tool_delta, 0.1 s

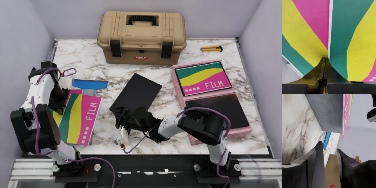R -120 879 386, -91 31 26, -28 -95 15, 42. L -361 855 388, -2 100 3, 99 3 -13, 0. Camera 960, 0 87 49, 100 0 0

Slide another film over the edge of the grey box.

R553536507472518489502 L492510504497497499501
